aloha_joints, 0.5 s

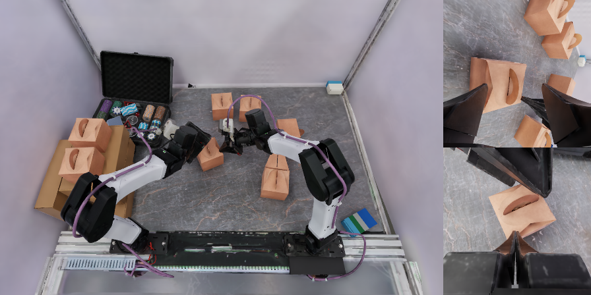R joints 29 109 66 0 -50 -37, 338 20 101, 3 90 -43, 100 -2 2, 0. L joints -34 84 48 -4 -19 -72, 350 98 127, 77 -13 -62, 42 -62 66, 84. Camera -139 -8 952, 50 3 -87, 2 -100 -2
[-0.597, 1.466, 0.832, -0.067, -0.336, -1.264, 0.99, 0.501, 1.908, 1.160, 0.004, -0.879, -0.647, 0.00]

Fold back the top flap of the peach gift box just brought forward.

[-0.602, 1.466, 0.829, -0.053, -0.346, -1.262, 1.00, 0.502, 1.918, 1.145, 0.005, -0.880, -0.649, 0.00]
